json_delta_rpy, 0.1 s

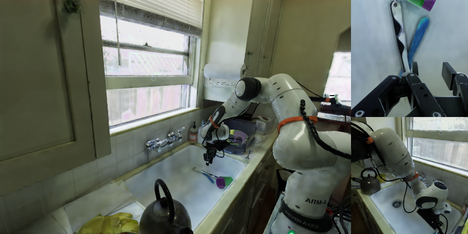R 538 -351 -43, 0 3 -100, 5 100 4, 40. Camera 13 621 609, 64 -72 -28, -74 -67 3

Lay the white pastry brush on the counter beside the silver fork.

{"arm": {"position": {"x": 1.8, "y": -8.3, "z": -11.2}, "rotation": {"roll": 0.0, "pitch": -0.1, "yaw": 0.7}}}
